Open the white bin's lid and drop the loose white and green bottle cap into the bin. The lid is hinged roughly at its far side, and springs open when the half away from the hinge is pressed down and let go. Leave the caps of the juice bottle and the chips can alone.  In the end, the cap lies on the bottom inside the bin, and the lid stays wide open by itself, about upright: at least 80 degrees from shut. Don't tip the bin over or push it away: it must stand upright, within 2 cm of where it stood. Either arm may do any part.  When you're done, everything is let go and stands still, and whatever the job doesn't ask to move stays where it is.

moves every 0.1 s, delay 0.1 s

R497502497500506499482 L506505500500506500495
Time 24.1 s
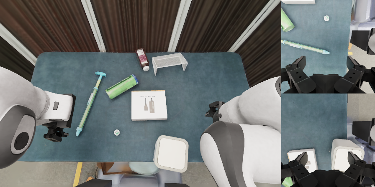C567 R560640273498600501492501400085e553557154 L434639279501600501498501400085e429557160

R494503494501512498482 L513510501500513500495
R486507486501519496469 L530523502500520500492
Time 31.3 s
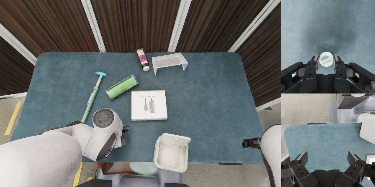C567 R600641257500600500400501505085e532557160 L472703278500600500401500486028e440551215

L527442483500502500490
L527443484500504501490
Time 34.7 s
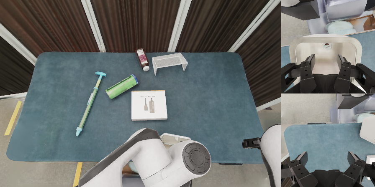C567 R600641257500600500400500505085e532557160 L531680248500600500402500520048e446550203

L500489500
L499473500
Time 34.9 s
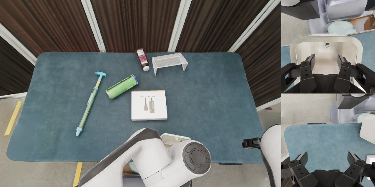C567 R600641257500600500400500505085e532557160 L532679248500600500402500520048e445550202

L499461499
L499453499
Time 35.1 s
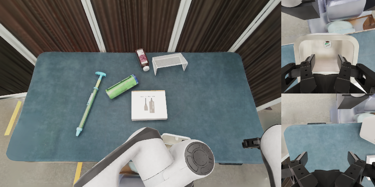C567 R600641257500600500400500505085e532557160 L532671248500600501402500520048e442549198

L499454499
L499458499
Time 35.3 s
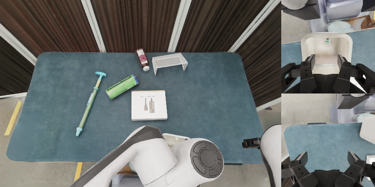C567 R600641257500600500400500505085e532557160 L532661248500600501402500520048e438548194

L499462498
L499473498
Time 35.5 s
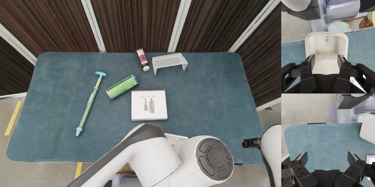C567 R600641257500600500400500505085e532557160 L532653248500600501402500520048e435548191

L499483498
L500495499
